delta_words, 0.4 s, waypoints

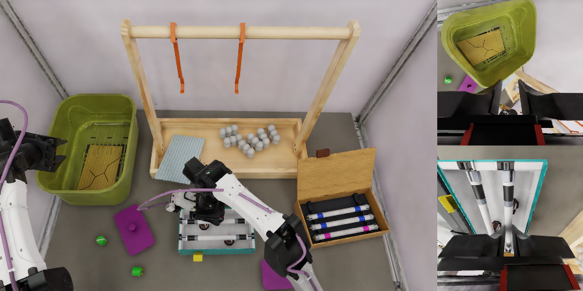R -3 960 288, -17 96 -21, -2 21 98, 15. L -425 738 417, -10 74 66, 20 -64 75, 40. Camera 1050, 1 86 50, 100 -1 0

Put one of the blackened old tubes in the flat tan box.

R right 2 down 1 near 5 tipnear 3 open 13 L right 0 tipaway 0 close 1
